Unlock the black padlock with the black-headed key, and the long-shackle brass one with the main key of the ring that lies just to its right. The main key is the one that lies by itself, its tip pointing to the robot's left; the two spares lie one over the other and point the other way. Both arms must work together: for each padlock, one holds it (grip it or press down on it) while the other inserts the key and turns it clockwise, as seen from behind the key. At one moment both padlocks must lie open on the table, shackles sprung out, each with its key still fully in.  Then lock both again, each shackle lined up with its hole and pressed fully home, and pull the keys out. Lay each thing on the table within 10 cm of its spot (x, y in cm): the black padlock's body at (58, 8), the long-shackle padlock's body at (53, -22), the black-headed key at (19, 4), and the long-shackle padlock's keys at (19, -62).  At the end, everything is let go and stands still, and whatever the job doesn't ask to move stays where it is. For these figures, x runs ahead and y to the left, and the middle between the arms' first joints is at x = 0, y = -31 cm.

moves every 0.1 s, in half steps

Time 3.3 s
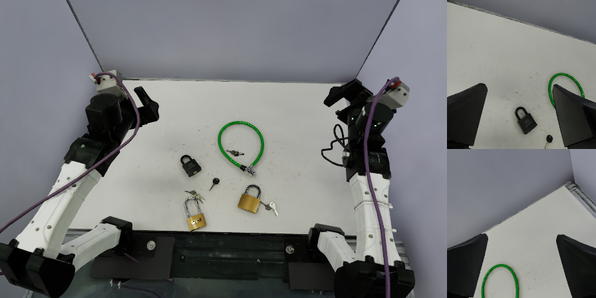C558 R586643384525509596584548473089 L437653384507530595595469503089

R476518495502480492500 L512528495479496497500
R451536491503460481500 L525554490459494493500
R431548486504442473495 L534576486440490490500
R420536485511432468495 L535580479432486489500
R414522484517426466493 L529580472430484488500
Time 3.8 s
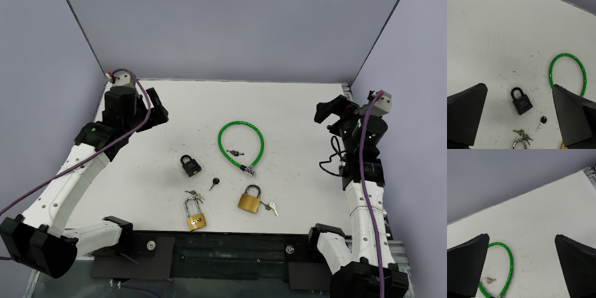C558 R578655382502513599591541493084 L443664383507555583594468513089

R409520486520422465500 L527584469429482490500
R406520483520420463494 L528584465428482489500
R407522481520420463500 L535584461427484486500
R409528482520420463495 L537582460427484486500
R411536481518420464500 L538578459427486486500
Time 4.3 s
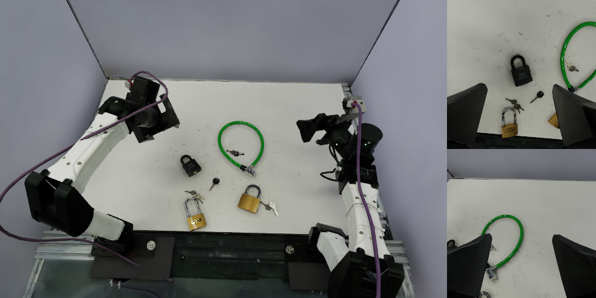C558 R563664379460511591590525536078 L449682380504585552590474536089

R412542479518420464495 L541576458427486486500
R411544476518420464500 L542574456427486486500
R410546474518420464494 L542572456427486486500
R410548471517420466500 L542570456425486485500
R412546470516422468494 L544568457425486485500
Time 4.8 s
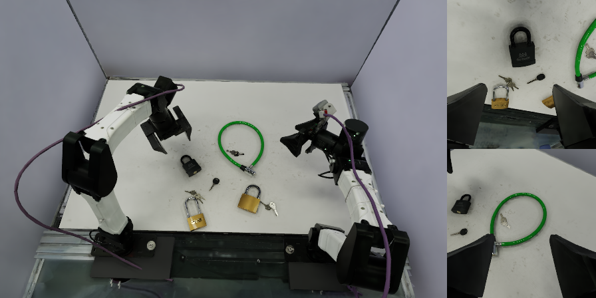C558 R548677376427520565567508573071 L457699377508599512585487550089

R418538473518422469500 L545566455425486485500
R419536474518422469494 L537564465436486489500
R421542470515422470500 L531560478449488490500
R421548465512422470495 L524548492468490493500
R422552459509422473500 L521540503480492495500
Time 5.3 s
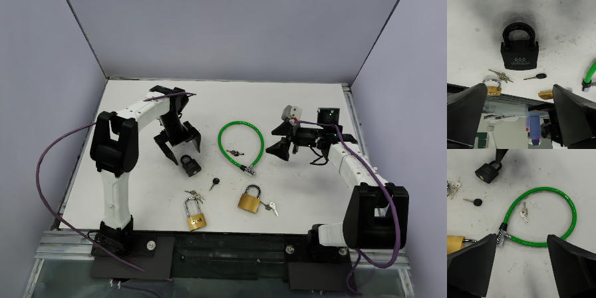C558 R533687374410534529528493596064 L464715374513597480582500557089

R425552458508422475495 L513520504490494497500
R426550455506424474500 L510504507495496497500
R431550455506424474494 L505492503
R435552455505426471500 L504488500
R438554458505428471494 L502490496
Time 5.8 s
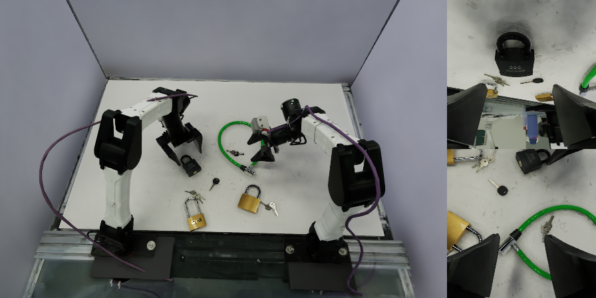C558 R517698370414549488480488597057 L465717376514597480582500558089

R443556458503428470500 L503492495
R445554457503430468494 L501492494
R447552458501430467500 L498496490493498501500
R450552457501430467495 L496498489
R453552459499430466500 L497498492
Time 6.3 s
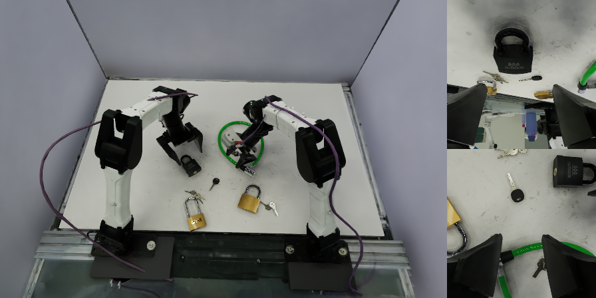C558 R502711366436564458438490578050 L466716375515596478581501558089

R454548457497440470500 L497498496
R452544456495450471500
R457530456493468479500
R456518463492484485500
R478504471492494489500
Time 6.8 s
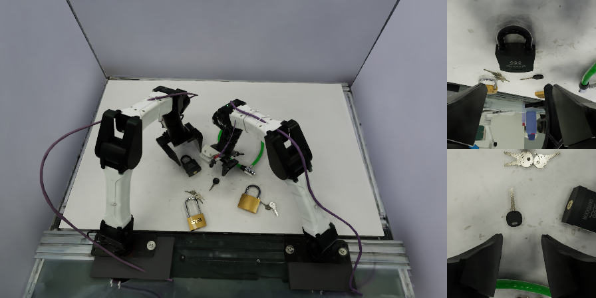C558 R489720361457571445419496558049 L465716375515596477581502558089

R495494482493500492500
R504490491492502494500
R506490492492502494500
R506490492492502494500
R507492490492502494500
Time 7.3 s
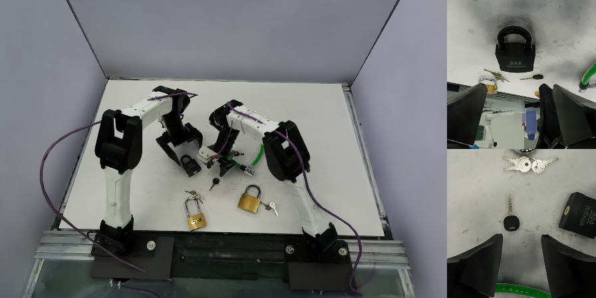C558 R488719361458572444418497558049 L465716375515596477581502558089

R510494489492502494500
R510498489492502494500
R506498492496502496500
R502500496
hold
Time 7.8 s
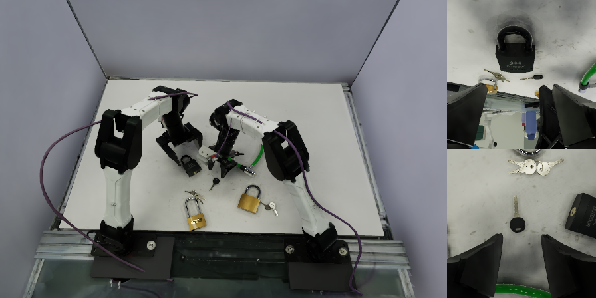C558 R489719359460571442419501558049 L465716375515596477581502558089

hold
hold
R498510490 L502526492503502499500
R496520480500498500500 L502546483503504499500
R497522479 L502550479
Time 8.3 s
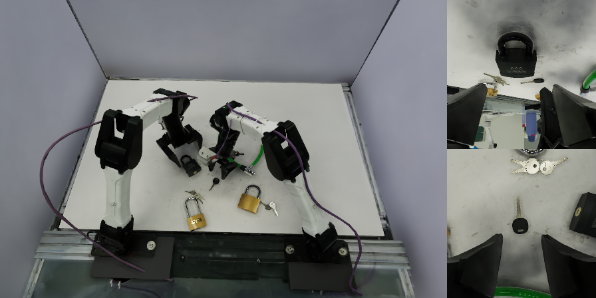C558 R490721358460571441419504559049 L465720374514596476581502558089

R495520482503498504492 L503548481502504501489
R491516487506498505492 L508540493505506498489
R491514491506498505494 L508540493505504498492
R489506495507498508500 L505540489
R487502500507498508495 L505536489
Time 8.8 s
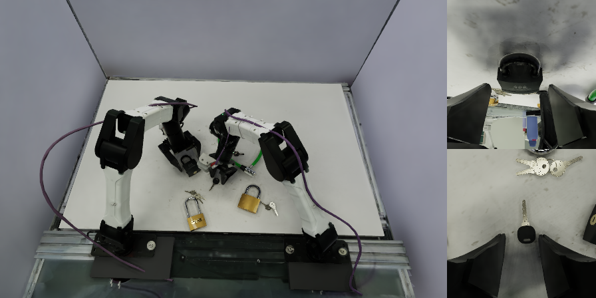C558 R490726355462570440419505558042 L465726373515596478581501558078

R491504500505498507495 L504534491
R491502500505498507500 L504530491
R492504498506498505500 L504524487
R494508499504498504500 L503518486
R494508499504498504500 L503514486
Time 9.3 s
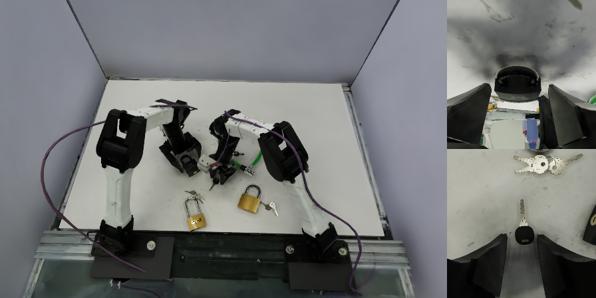C558 R490728356461571441419504558038 L465729374516597479581499558078

R495510502504498504500 L503512486
R496510500 L504512484496504503500
R496508498 L502512483496504503500
R496508498 L503510486
R496508498 L501506489
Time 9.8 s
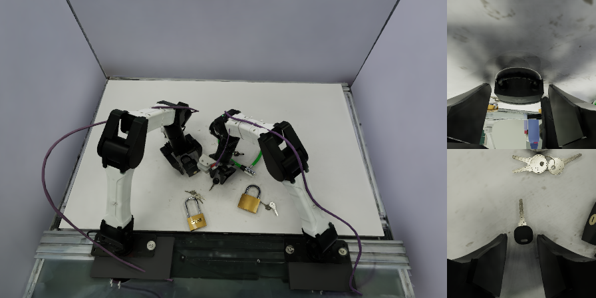C558 R490728356461571441419503558038 L465730372515596478582501557078

R496508498 L499502497
R496508498
R496508498
R496508498
R496508498
R496508498
R496508498
R496508498
R496508498503498504495 L500500500500500500495
R496508498503498504495 L500500500500500500495
R496508498503498504490 L500500500500500500490
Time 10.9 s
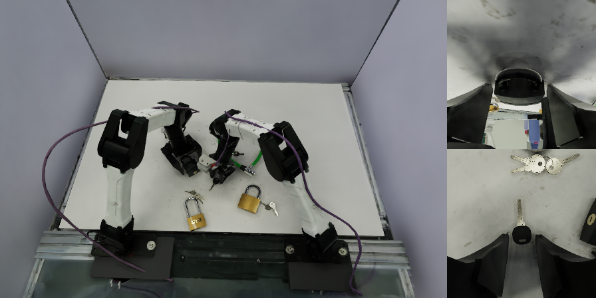C558 R489728356460571442419502558033 L465730372514596478582501557073

R500508496501498503490 L500500500500500500490
R500508496502498501490 L500500500500500500490
R504508493500498500490 L500500500500500500490
R506508492499498497490 L500500500500500500490
R506508492499498497495 L500500500500500500490
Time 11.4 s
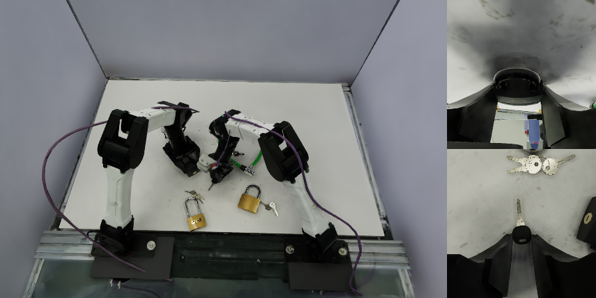C558 R488728357458571443419500559024 L465730372515596478582501557055

R506508492499498497495 L498500499498500499490
R506508492499498497495 L499500497498500499490
R506508492499498497505 L498500499498500499495
R506508492 L499500497500500500495
R506508492 L499500497500500500495
